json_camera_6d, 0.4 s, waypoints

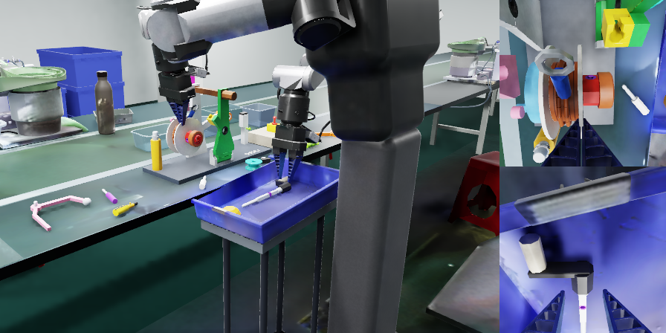R 102 31 1340, -6 98 17, 59 17 -79, 39. L -191 -126 1325, 14 87 48, 75 22 -62, 4. Camera 473, 1 -94 -33
{"right": {"position": [0.102, 0.031, 1.340], "rotation": [0.807, -0.054, 0.588, 0.588, 0.171, -0.791], "gripper": 0.039}, "left": {"position": [-0.191, -0.126, 1.325], "rotation": [0.647, -0.442, 0.621, 0.750, 0.222, -0.623], "gripper": 0.004}}

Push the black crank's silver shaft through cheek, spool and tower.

{"right": {"position": [0.098, 0.055, 1.344], "rotation": [0.820, -0.052, 0.571, 0.571, 0.151, -0.807], "gripper": 0.039}, "left": {"position": [-0.191, -0.126, 1.325], "rotation": [0.647, -0.443, 0.621, 0.750, 0.221, -0.623], "gripper": 0.000}}
